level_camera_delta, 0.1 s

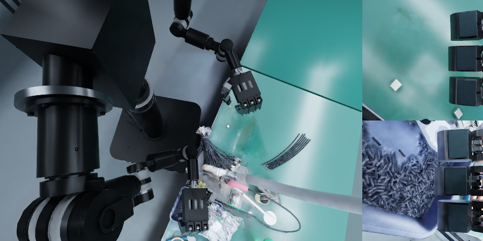R 67 892 -167, -20 97 -16, 58 25 78, 14, tips -111 -71 126, -91 -88 119, -67 -106 120, -45 -125 113. L 275 816 357, 2 99 12, 83 5 -55, 31, tips -112 68 129, -101 102 127, -78 123 128, -54 140 120. Base. Camera 920, 0 95 32, 100 0 0

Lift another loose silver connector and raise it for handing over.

R499509500500500500499t500500500 L500500500500500500499t500501500i500500500m500499500r500500500 B500500500
